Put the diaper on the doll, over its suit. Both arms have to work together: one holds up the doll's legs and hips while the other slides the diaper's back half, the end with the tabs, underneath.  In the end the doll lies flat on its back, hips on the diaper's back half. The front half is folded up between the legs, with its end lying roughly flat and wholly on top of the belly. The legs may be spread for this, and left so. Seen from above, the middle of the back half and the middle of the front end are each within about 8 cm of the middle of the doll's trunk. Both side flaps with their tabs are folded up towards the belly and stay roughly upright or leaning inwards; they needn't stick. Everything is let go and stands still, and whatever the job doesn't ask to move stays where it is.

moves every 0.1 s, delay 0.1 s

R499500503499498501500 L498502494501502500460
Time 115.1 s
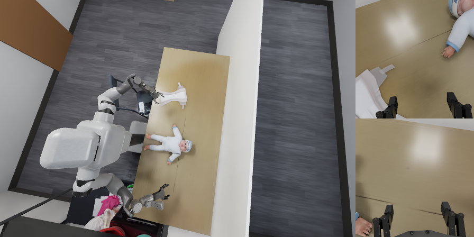C581 R481736137581558507510499401073e359726159 L462735330569556455445502417072e344709326

R497501506499496501500 L496503489502505500460
R496501508499495501500 L495504486503506501460e491482513
R497502508499494502500 L495504486503506501460e490477518
R497501508498494502500 L493507485503507502471
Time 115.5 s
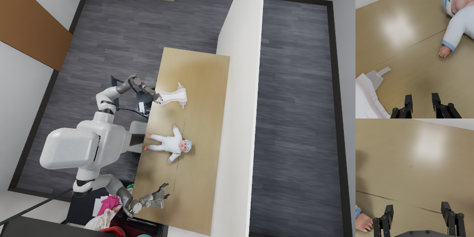C581 R480737139579560512516497401073e358725157 L461736325566558452439505421013e343706328

R497501507498495501500 L494506486503506502488
R497502508499495501500 L495504486503506501500e496484512
R497502509499495502500 L495504485502507500500e496482514
R496501509499494502500 L493506486503507501500
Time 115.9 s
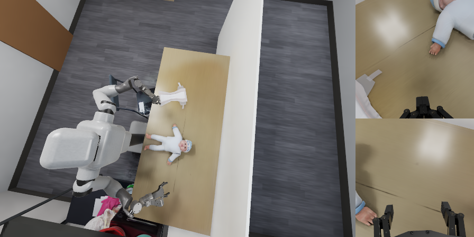C581 R479737142577562516523496403073e357724153 L459738320561561449432507427000e341701332

R496501508499494502500 L494505486503506501500
R497501507498495501500 L495504485503506501500
R497502508499495501500 L495504486502506501500e500486512
R496502509499495502500 L496504486502506501500e500485513
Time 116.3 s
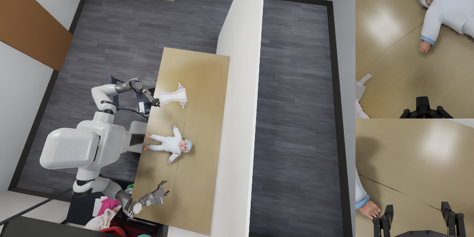C581 R478737145575563520530494405073e356722150 L457739314556563446426509433000e341697335

R496502508499495502500 L494506486503506501500
R496502508499494502500 L494504485503506500500
R496501508498494501500 L494504485503507501500
R497502508498495501500 L495504485503507501500e504490511
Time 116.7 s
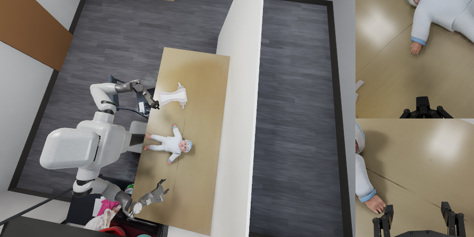C581 R476738147572565524538493408073e356720147 L455741309551566445421511440000e341693339

R497502508499495502500 L495504486502506501500e504490510
R496501508499494502500 L494504486502506501500
R497500507499495501500 L495504486503506500500
R497501508499495501500 L495504485503506500500
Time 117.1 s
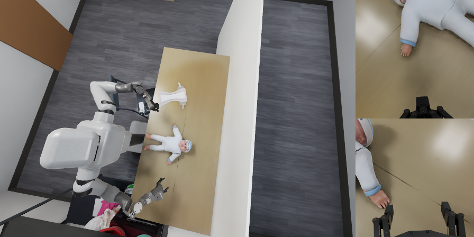C581 R475738150568567528544492411073e356719144 L454743303546568443416512447000e343691342

R497501508499494502500 L495504485502506501500
R497501508498494502500 L495504485502507501500
R498501507498495501500 L495504486503506501500
R497501508499495501500e498490487 L495503486503506501500
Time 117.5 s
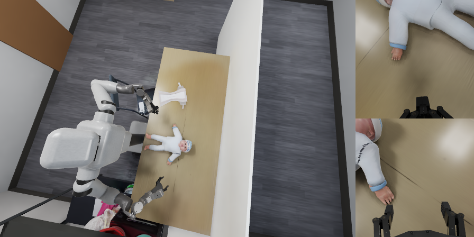C581 R473739153565570532551492414073e356716141 L452744297540571442412513455000e345690345

R497500508499495501500e498488484 L495503486502506500500
R496502506498495502500 L496504486502506500500
R496502507498494502500 L496504485502506501500
R497501508498494501500 L496503485503506501500
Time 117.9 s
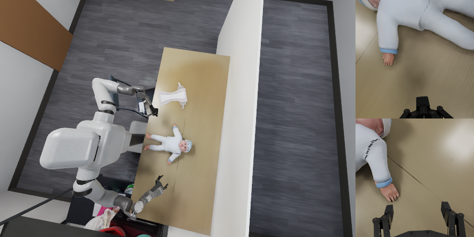C581 R472739156561571535557491419073e356713136 L450746292534573441408513463000e348689348

R497501507499495501500 L495503486503506500500
R497501507499495502500 L495503486502506500500
R497501507499495502500e502488486 L495504486502506501500
R497501507499495501500e501486486 L496504486502507501500
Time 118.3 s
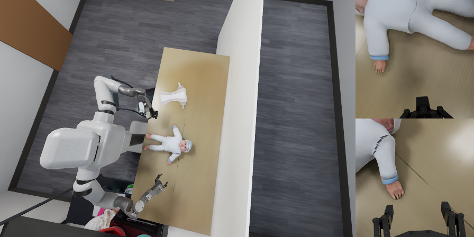C581 R471739160557573539563492423073e356711133 L448748286529576442405514471000e353688351

R496502506498495501500 L496503485503507500500
R496502507498495502500 L496503486503506500500
R497501508498494502500 L495503485502506500500
R498500507498494501500 L495504486502506500500
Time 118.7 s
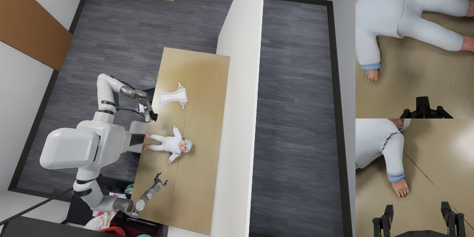C581 R469740162552575541569491428073e357707129 L446749281523578442403514480000e360687354

R497501506499495501500 L495504486503506501500
R497501506499495502500e503487488 L495503486503506501500
R497501507498495502500e504485486 L495502486503506500500
R497501505497495501500 L495503486503506500500
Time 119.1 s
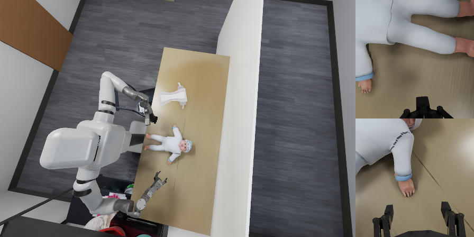C581 R468740165547577542574491434073e359704126 L445751275517580443401513490000e368685358

R497501507499495501500 L496504486502506501500e532483512
R498500505500497501500 L497502492501504500500e522485509
Re501494495 L498502499
Re500494496
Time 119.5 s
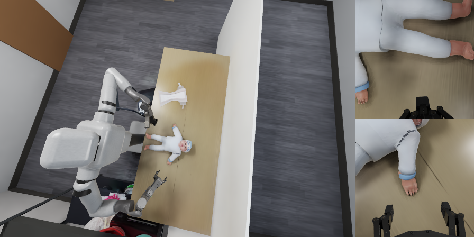C581 R467740167545578544577492437073e360701124 L444752272513581443401513495000e376681361

hold
hold
hold
L498502494501502501500
L497504489503505501500
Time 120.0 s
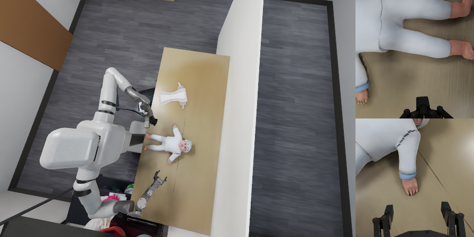C581 R467740167544578544577491437073e360700123 L443752271512581443401512496000e379680362

L498505488503506500500
L498505488503506500500
L497505488503506500500
Re500493495 L499504489503506500500
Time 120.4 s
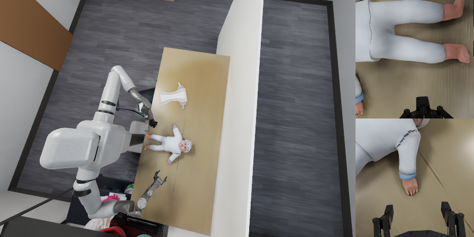C581 R467740167544578544577491437073e360700123 L441754265507584446401511506000e389679363

Re500493495 L498503489503505500500
L498501487502505500500
L495501485501506500500
L496501485502505500500
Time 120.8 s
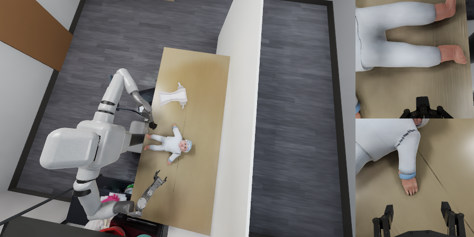C581 R467741167545578544577491437073e360699122 L440756261502586449402511514000e395685360

L495501485502505500500
L496500484501506500500
L497500490501503500500
L499501491501503500500
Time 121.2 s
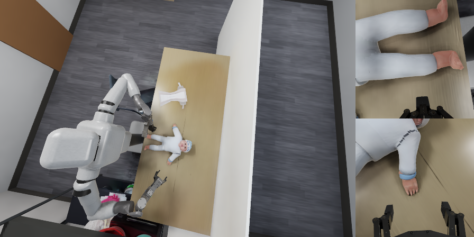C581 R467740167544578544577491437073e360698122 L438757256499588452403510521000e399693356

L496503488502505501500
L496503485502505501500
L497503485502506500500
L497503486503506500500
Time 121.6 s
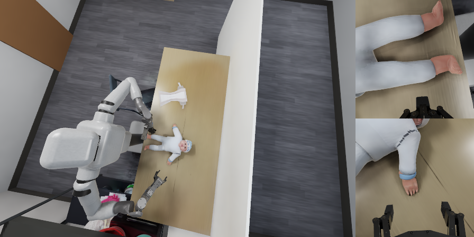C581 R467740167544578544577491437073e360698122 L436758251494589455405508529000e404699352

L497502487502505501500
Re500495497 L496502486502505501500e522503490
Re500495497 L497504486503505500500e525500489
L498503486503506499500
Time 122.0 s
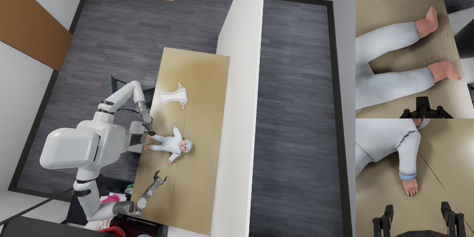C581 R467740167545578544577491437073e360698121 L434760246490591459407506536000e411702347

L496503486502506500500
L496503486502506501500
L497503488502505501500e524497487
L497503487502505500500e526494487
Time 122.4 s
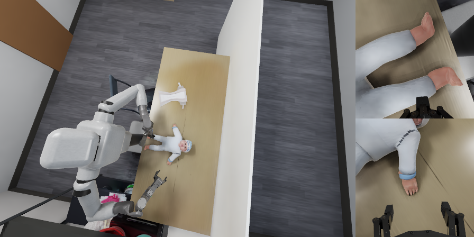C581 R467740167544578544577492437073e360697121 L432761240485592463410503544000e419704341

L499505489504506499500
L497505487503507500500
L497504486503506500500
L496504486503506500500e524493482
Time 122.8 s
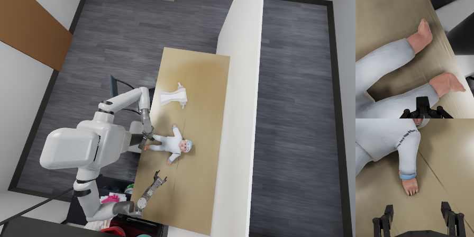C581 R467740167544578544577491437073e360697121 L431763236483593469414501552000e428703335

L497503488502505500500e524489486
L502508495502503499500
L501512498
L499514498
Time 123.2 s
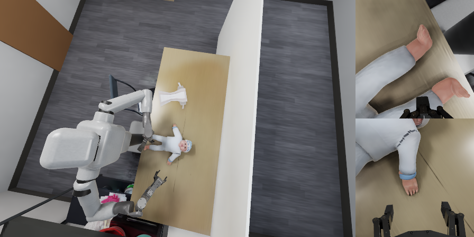C581 R467740167544578544577491437073e360697121 L430766233481594472417500556000e433702330

L498515498e504497497
L498515498e506496497
L501514499
L500514499
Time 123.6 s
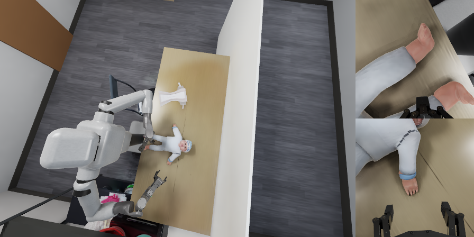C581 R467740167544578544577491437073e360697121 L430772232481594472417500556000e434702329

L499515499
L499515500
L499515500
L499515500
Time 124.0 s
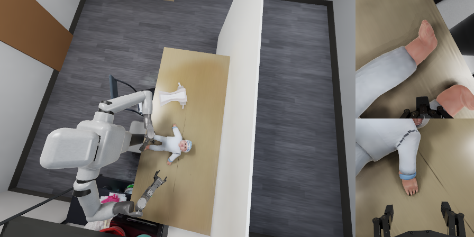C581 R467740167544578544577491437073e360697121 L430778232481594472417500556000e433703328

L499515500e501502497
L499510500e502500498
R498501504498497500500 L501506506
R496502508497493499500 L502505510
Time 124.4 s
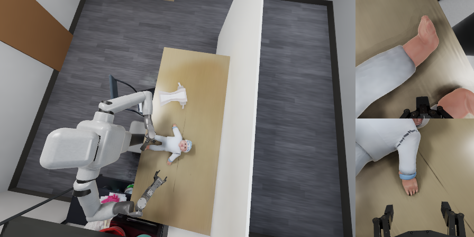C581 R467741167544579544578491438073e361697121 L430782232481594472417500556000e432704329

R495502511497492499500 L501507514
R495503511497493500500 L500507513
R495502511497493500500 L500506512
R495501510497493500500 L501503513500499500500
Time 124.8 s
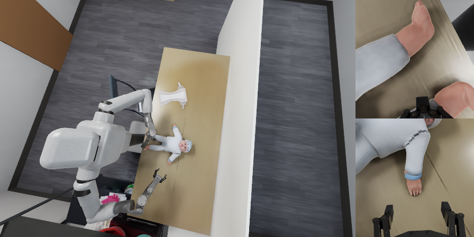C581 R465742171540580545584488447073e362695120 L430785237481594472417500556000e430702333

R495502510497493499500 L502501514
R495502510497493499500 L503500514500498500500
R495502511497493500500 L503500514
R496502510497493500500e507492495 L502500514
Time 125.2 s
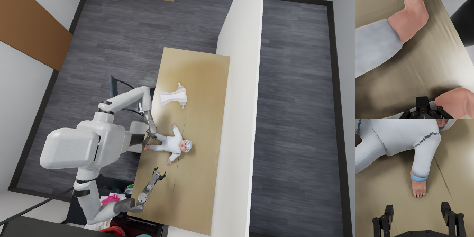C581 R463743175536582545589485456073e364694119 L431785243482594471416500554000e428700337

R497501507498495500500e505492495 L502499510
R497501506498495500500 L504499510500499500500
R496501509498494499500 L505500512500498500500
R495502511497493499500 L506500514e491497510
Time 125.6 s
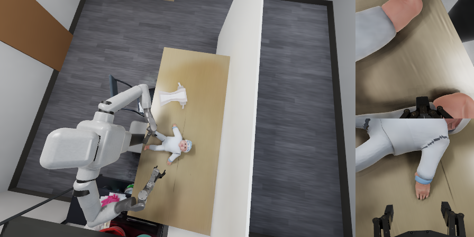C581 R462744178533583545592483464073e367693118 L432785248482594471415500553000e426698341

R494502511497493500500 L506500514501498500500
R495501511498493500500 L506500514
R497501508498495499500e506493496 L504500510
R497501508498495499500e506492496 L505501510500498500500
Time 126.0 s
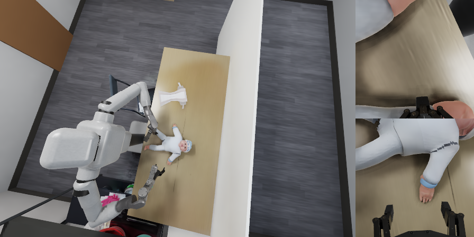C581 R460745182530584545594481472073e369692118 L434785253482594471415500552000e424696344

R495502508497494500500 L507501512
R495502510497493500500 L509501514
R495501511497493500500 L510501514501498499500
R496501511497493499500 L510501515
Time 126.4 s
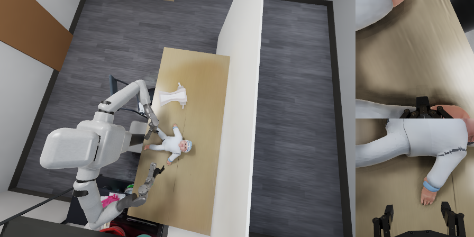C581 R458746184526586543596480482073e371691117 L436785257482594471414500550000e422694347

R497501509499495499500 L508500511
R496501509499495500500e508493497 L509500510500498500500
R495502509497494500500e510492497 L510500511
R496501509496493499500 L512501514501497499500
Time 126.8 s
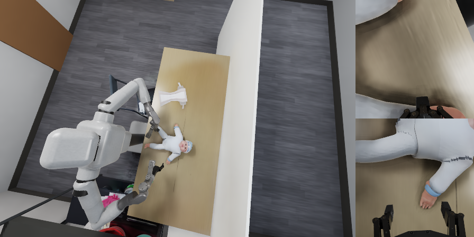C581 R456747188523587542597479490073e374690117 L439785261483594470413500549000e421691349

R495501510497492500500 L512501514
R495502511498492500500 L512501513500498500500
R498501508499495499500 L509501510
R497501507498496500500e508493498 L510501510501498499500
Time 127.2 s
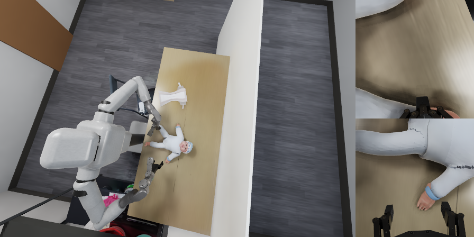C581 R455747191520589542598478500073e378690117 L442785265483594469412500547000e420689351

R496502509497494500500e511492498 L511500511
R496502509497493499500 L513500512501498500500
R496502510497493499500 L514500513501497500500
R495502511497493500500 L514500513e494500503
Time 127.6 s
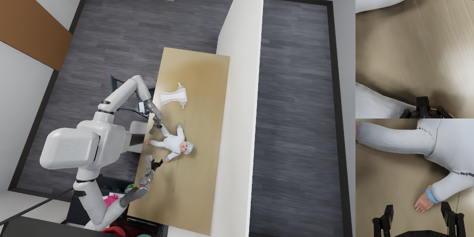C581 R453749194517590539597478509073e381688117 L446785269484594469411499545000e419688352

R496500509498495500500e510494499 L510500510e495501503
R497500507499496499500e509491498 L504495504
R498501505498496499500 L501489502
R496501507498495500500 L501485500
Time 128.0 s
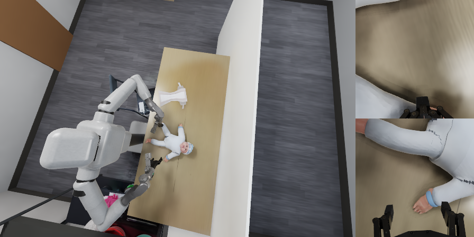C581 R452749197515591538596478516073e385688118 L448783272484594470410499544000e418687353

R496501508498494500500 L502484500
R496501508498494500500 L502484500
R496501508498495500500e511492500 L502485500
R497501508498495499500e512490499 L501485499
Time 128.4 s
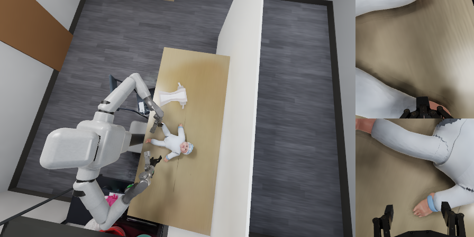C581 R450750201512592537595478524073e388688118 L448777272484594470410499544000e417685354

R499501503498497499500 L501488499
R498501505498497499500 L502488501
R497501507498495500500 L502486502
R496501508498494500500e513493502 L503485502
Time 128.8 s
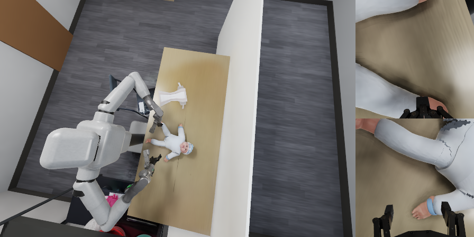C581 R449750203510593535593478530073e392685119 L448772272484594470410499544000e416682355

R497501507498495499500e513490501 L502485502
R498501506497495499500 L502485503
R497501508498495500500 L502485503
R496501508498495500500 L503485502
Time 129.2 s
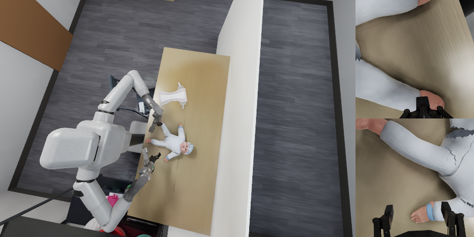C581 R448751205509594533590479537073e396683120 L449766273484594470410499544000e415680356

R498501505498497500500e510492501 L502489501
R496502508498495500500e514490503 L503493504499496498540
R496502509496492499500 L503494508498492498540
R495503512496490499500 L503495511498491498540
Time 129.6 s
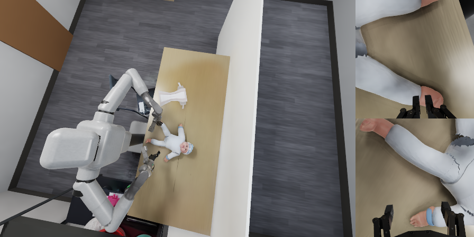C581 R446752208507595530587480545073e401682122 L450763275488594467408502539028e413676358

R495503513496491499500 L503495510498492498540
R494503513496492499500e521491509 L502497511498492499531
R494503513496491500500e522487510 L503499512498491498517
R496502511496490499500 L503500513498491498505
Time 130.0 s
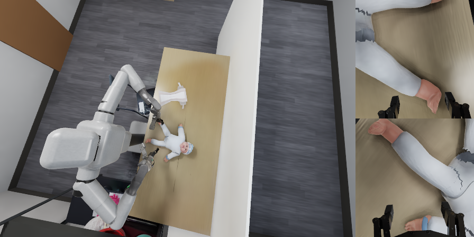C581 R444753214504597525580482557073e408680126 L452761279495593463404506526071e407670361

R495503511496491499500 L502500512498492498500
R494503512496492500500 L503501513498492498500
R494503513496491500500e523485515 L502502513498491499500
R495503513496491499500e525480516 L502503514498491499500
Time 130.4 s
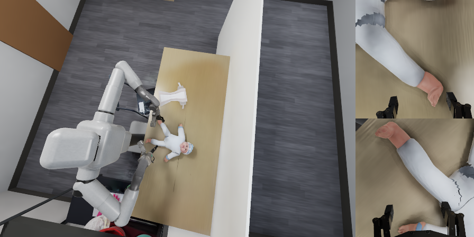C581 R441755219501598521572485568073e416678131 L453761284503591459401509513071e402664363

R497502509495491498500 L502503513498492498500
R496503511496491499500 L502503514498492498500
R495503512496491499500 L501502514497491499500
R494503512496491499500e521483521 L502503515498491499500
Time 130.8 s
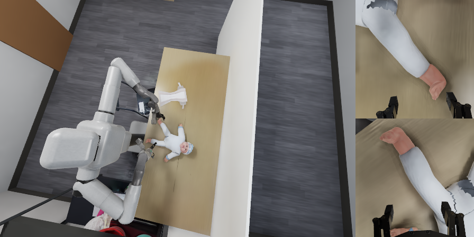C581 R439756223501599515562488577073e424673138 L455762289511589456401513500071e398658364

R494503512496491500500e521478522 L503503515499492499500
R498503509495491498500 L502502514498491499500
R497503512496491499500 L503503515498491498500
R494503512496491500500 L502504516498491498500
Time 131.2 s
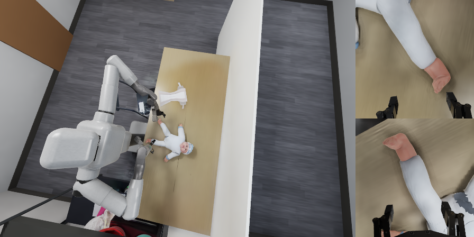C581 R437757228499600509552492585073e431668147 L457762294520587455402515487071e395654364

R495503512496492499500e516482526 L502503514498491499500
R495503512496491499500e516478529 L502503514498491499500
R498503510495490498500 L503502514498491498500
R496503512496491499500 L502503516498491499500
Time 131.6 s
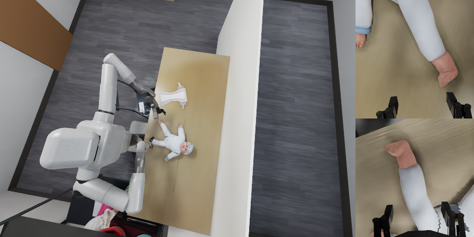C581 R435759233499600504540497591073e436663157 L458763300528585455405517473071e393650364

R495503511496491499500 L502503514498492499500
R497502506498495499500e506486519 L503503515498492498500
R499501502e504484511 L503503515497491498500
R503499498 L502503516498490499500
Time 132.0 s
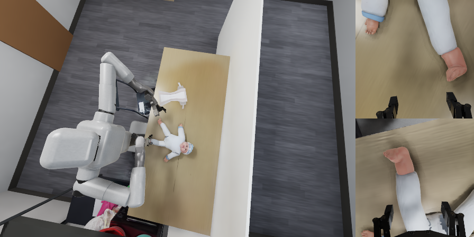C581 R433759236500600501533499594073e439661164 L460764305536582455410519461071e392648364

L502503514498492499500
L503502513498492498500
L503503515498491498500
Re501492505 L502503515498491499500
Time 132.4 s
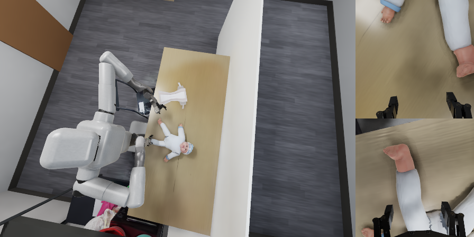C581 R434759236500600501533499594073e439658164 L462764311544579458416519449071e391647364

Re501491506 L502503514498492499500
R502500499 L503502513498492499500
L503503515497491499500
L503503515497490498500e504497499
